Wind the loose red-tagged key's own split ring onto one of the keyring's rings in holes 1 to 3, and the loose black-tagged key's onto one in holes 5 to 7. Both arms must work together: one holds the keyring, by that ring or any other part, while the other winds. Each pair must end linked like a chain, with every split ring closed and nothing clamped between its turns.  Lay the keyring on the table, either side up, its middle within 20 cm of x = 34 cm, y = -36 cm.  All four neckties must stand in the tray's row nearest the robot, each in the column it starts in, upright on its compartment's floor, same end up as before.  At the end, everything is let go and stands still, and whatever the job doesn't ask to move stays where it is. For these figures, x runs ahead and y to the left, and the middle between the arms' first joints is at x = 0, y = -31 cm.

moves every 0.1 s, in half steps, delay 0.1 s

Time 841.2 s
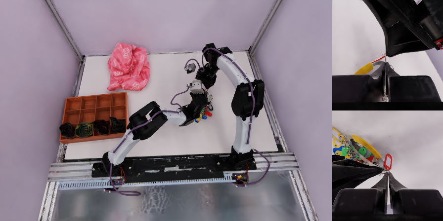C562 R552711399478597506530501595004 L552713396535514593585454474002

R507506496490500474497 L502502499513500548499
R508520491486500469497 L502516493513500555499
R509530489484502467497 L501524491512500559499
R513530488483502465497 L503526491512500559499
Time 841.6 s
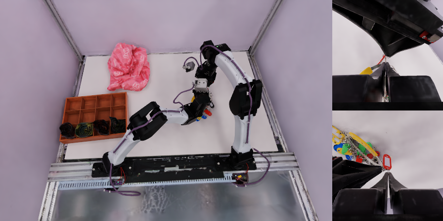C562 R552709400487599505530499595004 L553709396532513594592473472002

R515528487483502465497 L504528493512500559499
R517528488483502465497 L505532494513500557499
R520530490483502464497 L505534494513500557499
R518530490485502471497 L503534495509500543499
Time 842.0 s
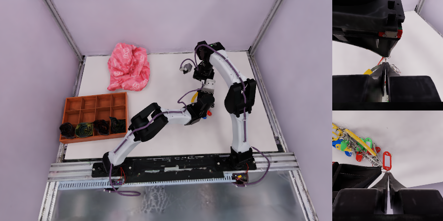C562 R552709399498600501530499595004 L553709396530514595596497471002

R516528491487502477497 L501534496506498532499
R514526490489500485497 L501534496502498520499
R514524491491500486497 L499530498500498513499
R513524494492500488497 L500532500499498511499
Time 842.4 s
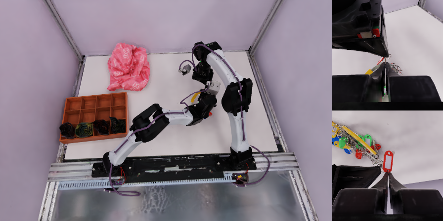C562 R553709399502600499531500595004 L554709395529514595595507470002

R513526494492500488497 L500532500499498509499
R513524494492500488497 L498532501499498509499
R508520493493500490497 L496528499498498507499
R508510493496500493497 L494518500
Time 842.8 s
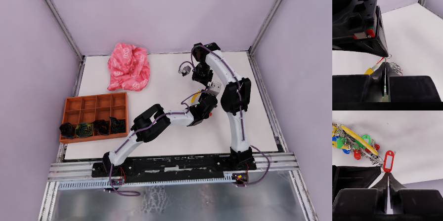C562 R553712399506600497531501595004 L554712395529515595595510470002

R505500496 L494508500
R505496496 L496502501
R503496497 L496502501
R503496497 L496504501
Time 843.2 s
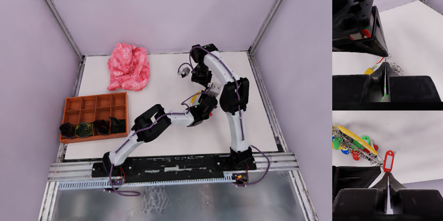C562 R553713399508600497530501595004 L554713395528516595595511470002

R503496497 L496502501
R503496497 L496502501
R503496497 L496502501
R503496497 L496504501
R503496497 L496502501
R503498495 L496502501
R503496497 L496502501
R503496497 L496502501
R502494499 L497500503
R502494499 L497500503
R502496499 L497500503505498515499
L499500502509498529499
R502498499 L501502502513498544499
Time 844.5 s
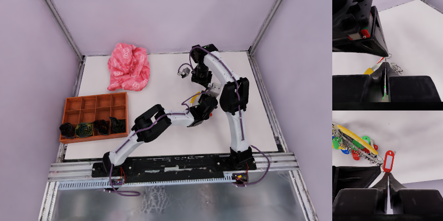C562 R553713398508600496530501595004 L554713394528516595594514469002

R502498499 L501500502518498551499
R504500499 L501500502519498555499
L501498502519498557499
R502498501 L501496504519498557499
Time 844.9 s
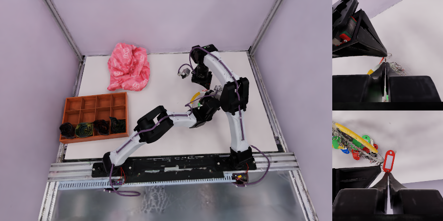C562 R554714398509600495530502595004 L555714394525515595588538471002

R501498504 L499496504519496557499
R499498504 L498494507519496557499
R497498505 L498494507519496557499
R498498507 L498494507521496556499
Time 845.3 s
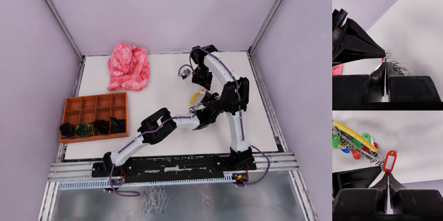C562 R554714397509599494530503595004 L556715394522514597574562474002

R498498507 L498492507521496554499
R498498507 L497492505521496554499
R498496507 L497490505522496552499
R498494507 L495488506517496536499
